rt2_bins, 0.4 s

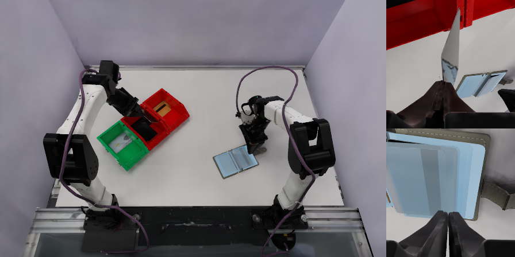R 263 -223 45, -8 19 -98, 36 -91 -21, 0. L 358 209 175, 28 -32 -90, 64 -64 43, 1. Camera -166 12 948, 51 0 -86, 0 -100 0

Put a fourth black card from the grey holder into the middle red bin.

0 127 127 129 128 128 128 255 132 137 127 131 130 129 255
